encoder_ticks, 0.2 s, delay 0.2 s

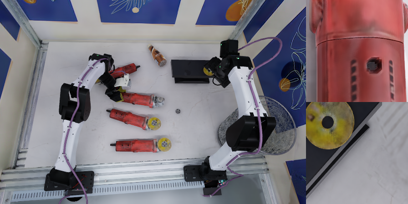R joints -5 105 98 -59 10 44, 431 -371 196, 38 -20 -90, -74 -65 -17, 84. L joints -16 148 126 -81 39 86, 399 80 33, -35 -55 -76, -94 20 28, 50. Camera -18 23 925, 39 -10 -91, -6 -99 9
1996,3237,3162,1372,2163,2553,84,1865,3730,3478,1128,2494,3030,50

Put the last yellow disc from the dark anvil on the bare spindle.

2018,3315,3118,1542,2218,2336,85,1865,3730,3478,1128,2494,3030,9
